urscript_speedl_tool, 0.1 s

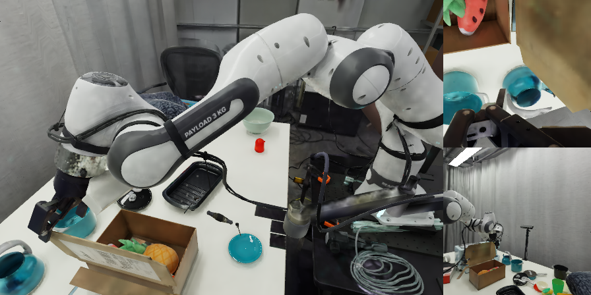R -337 452 339, -43 88 -18, -26 -31 -91, 87. Camera 686, 0 58 81, 100 0 0

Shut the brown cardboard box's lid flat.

speedl(in_tool([-0.015, -0.134, -0.043, 0.24, 0.10, -0.07]), a=5)
rq_move(0)
